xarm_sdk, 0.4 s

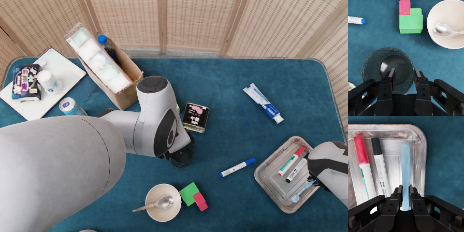R 256 -499 63, -4 5 -100, -76 -65 0, 10. L 321 -16 100, -27 -18 -95, -55 83 0, 32. Camera 161 -7 865, 36 -1 -93, 4 -100 2
right.set_servo_cartesian([256.1, -498.7, 63.5, -179.9, 3.4, -49.5])
right.set_gripper_position(97)
left.set_servo_cartesian([321.4, -16.1, 99.6, 180.0, -18.8, -146.5])
left.set_gripper_position(316)

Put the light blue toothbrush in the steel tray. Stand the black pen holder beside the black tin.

right.set_servo_cartesian([255.8, -496.7, 31.0, -180.1, 3.5, -49.8])
right.set_gripper_position(0)
left.set_servo_cartesian([321.3, 0.7, 175.2, 180.3, -18.7, -140.6])
